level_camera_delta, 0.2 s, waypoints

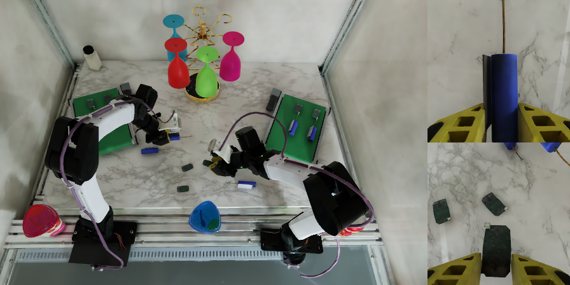R 24 871 409, -75 64 18, 27 4 96, 23. L -148 882 518, 44 90 6, 15 -1 -99, 22. Camera 946, 3 87 49, 100 -3 0

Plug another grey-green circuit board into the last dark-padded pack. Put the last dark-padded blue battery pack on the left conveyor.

R493496528504510499477 L496493494498533492478
